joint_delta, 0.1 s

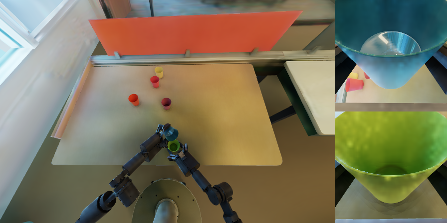R joints -99 88 69 -94 28 29 -34, 521 -40 56, 69 52 -50, 61 -80 0, 68. L joints -91 -105 144 -99 25 53 44, 582 -18 185, 69 -52 -50, -64 -13 -76, 67. Torso joints 185. Base. Camera 394 -38 836, 43 5 -90, 4 -100 -4

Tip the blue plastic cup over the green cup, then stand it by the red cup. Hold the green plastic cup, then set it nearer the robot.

R500499500498500500500494 L506490483494489502423494 B500500500
